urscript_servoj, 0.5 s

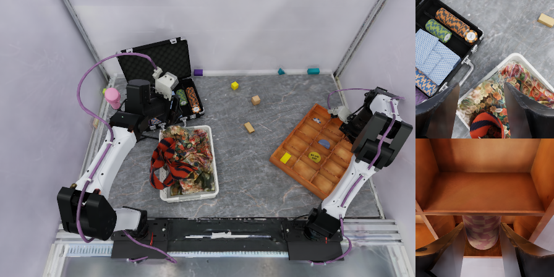R joints -31 130 104 -65 0 -79, 352 -550 30, -1 1 -100, 75 -66 -1, 39. L joints -12 76 67 -24 19 12, 369 179 248, 71 -49 -52, -57 -82 0, 52. Camera -155 38 960, 49 3 -87, 1 -100 -2
servoj([-0.5354, 2.2728, 1.8163, -1.1265, 0.0026, -1.3753]) # right
rq_move(137) # right
servoj([-0.2061, 1.3256, 1.1696, -0.4185, 0.3340, 0.2131]) # left
rq_move(96) # left

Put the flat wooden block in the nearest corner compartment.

servoj([-0.5363, 2.2612, 1.8479, -1.1689, 0.0024, -1.3759]) # right
rq_move(91) # right
rq_move(95) # left
